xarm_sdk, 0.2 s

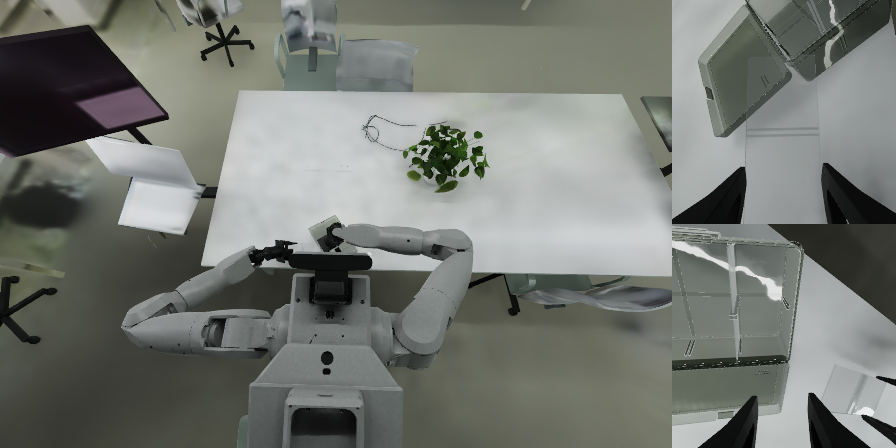R 388 48 136, 4 24 -97, -58 80 18, 31. L 388 200 83, 37 -72 -59, -88 -6 -48, 46. Camera 1 -17 1339, 38 2 -92, 3 -100 -1
right.set_servo_cartesian([387.6, 48.2, 136.3, 169.7, 10.1, -145.8])
right.set_gripper_position(289)
left.set_servo_cartesian([387.8, 199.6, 82.8, -140.8, -40.8, -113.9])
left.set_gripper_position(438)

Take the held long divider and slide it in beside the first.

right.set_servo_cartesian([390.1, 52.9, 143.7, 168.4, 11.8, -145.6])
right.set_gripper_position(302)
left.set_servo_cartesian([392.1, 196.2, 98.1, -132.6, -37.0, -126.1])
left.set_gripper_position(402)
